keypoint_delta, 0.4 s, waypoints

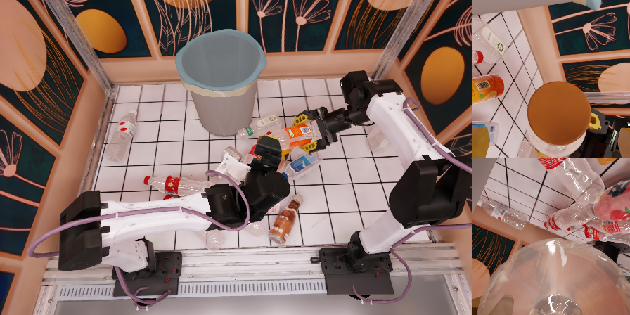R 164 628 416, -79 62 -1, 29 35 -89, 56. L 58 587 343, 22 26 94, 24 -95 21, 79. Camera 855, -2 87 49, 100 2 0

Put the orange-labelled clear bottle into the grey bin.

R500500500503504490497496510 L501497527505504498499502499
